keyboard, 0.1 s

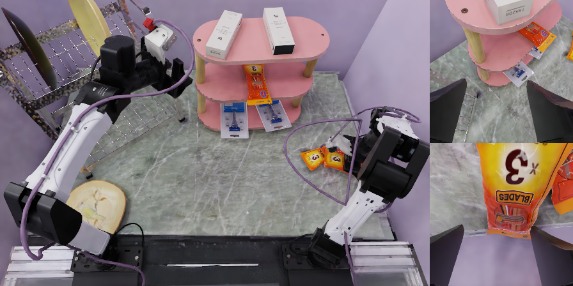R 499 910 460, -11 99 -4, 21 6 97, 87. L -88 585 575, 66 27 70, 73 -1 -69, 79. Camera 958, 1 85 52, 100 -1 0

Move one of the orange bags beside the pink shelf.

R> d1 f8
